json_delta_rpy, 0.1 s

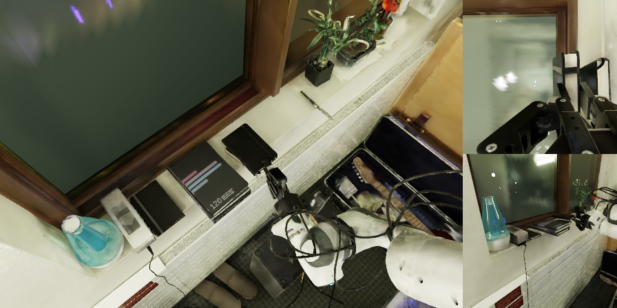R 654 -5 54, 95 -32 0, 0 0 -100, 18. Camera 410 350 944, 34 -30 -89, -67 -74 0

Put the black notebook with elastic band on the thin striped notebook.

{"arm": {"position": {"x": -5.1, "y": 12.3, "z": 2.3}, "grip": 0.00}}
